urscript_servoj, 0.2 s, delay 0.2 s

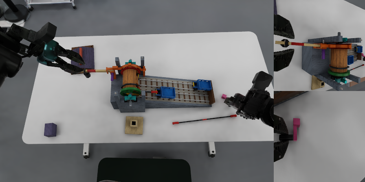R joints -44 -74 68 -101 -128 16 -51, 433 -402 24, 32 -12 -94, -50 -87 -6, 14. L joints -63 53 -56 -74 21 13 -80, 532 249 199, 2 -64 -77, -100 -3 0, 25. Camera 146 -4 860, 39 4 -92, 2 -100 -4
servoj([-0.7606, -1.2844, 1.1885, -1.7692, -2.2427, 0.2787, -0.8942]) # right
rq_move(218) # right
servoj([-1.0931, 0.9240, -0.9747, -1.2902, 0.3612, 0.2195, -1.3954]) # left
rq_move(188) # left

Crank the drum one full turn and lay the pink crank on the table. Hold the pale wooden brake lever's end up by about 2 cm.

servoj([-0.7474, -1.2816, 1.1977, -1.7572, -2.2290, 0.2710, -0.8743]) # right
rq_move(255) # right
rq_move(185) # left
